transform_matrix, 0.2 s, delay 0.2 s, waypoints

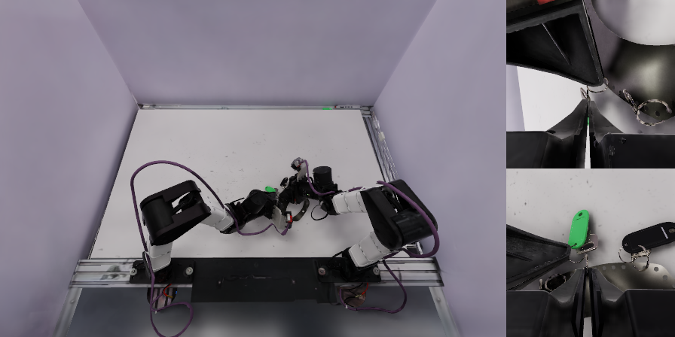R 275 -108 26, 43 75 -50, 64 -64 -42, 2. L 266 -75 34, 49 -74 -46, -58 12 -80, 3. Camera -110 11 854, 52 -1 -86, -1 -100 0
right matrix: 0.641 0.637 0.428 0.275 0.136 -0.643 0.754 -0.108 0.756 -0.424 -0.499 0.026; gripper: 0.002
left matrix: -0.651 -0.582 0.487 0.266 -0.660 0.118 -0.742 -0.075 0.375 -0.804 -0.461 0.034; gripper: 0.003

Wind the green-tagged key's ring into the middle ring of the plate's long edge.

right matrix: 0.646 0.635 0.424 0.276 0.140 -0.645 0.752 -0.108 0.751 -0.426 -0.505 0.026; gripper: 0.000
left matrix: -0.649 -0.587 0.484 0.266 -0.664 0.126 -0.737 -0.074 0.372 -0.800 -0.471 0.027; gripper: 0.000
